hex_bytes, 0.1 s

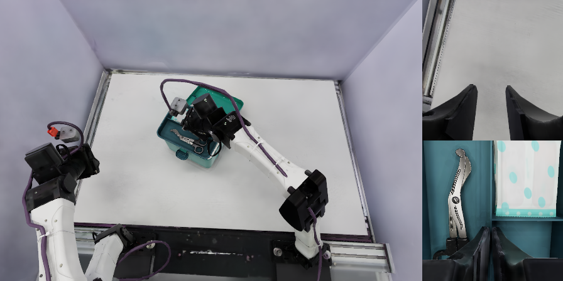R -58 696 336, -56 74 37, 45 -10 89, 2. L -403 691 215, -17 72 67, 97 0 23, 34. Camera 866, 0 92 39, 100 0 0

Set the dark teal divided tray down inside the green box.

7D08018367FD808802FFF800800800800800800A28
